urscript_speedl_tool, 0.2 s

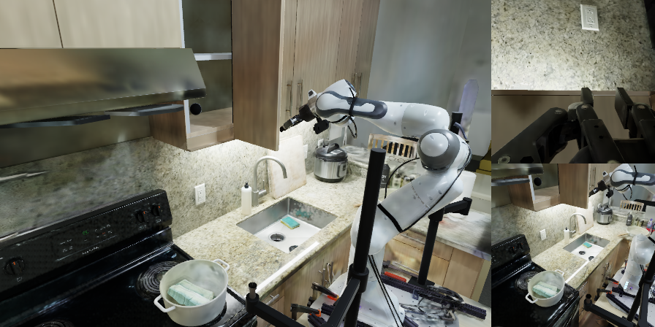R 172 346 1355, -68 61 40, -53 -4 -85, 27. Camera 977, 0 36 93, 100 0 0

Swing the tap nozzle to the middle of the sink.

speedl(in_tool([0.017, -0.158, 0.211, 0.62, 0.12, 0.55]), a=5)
rq_move(179)
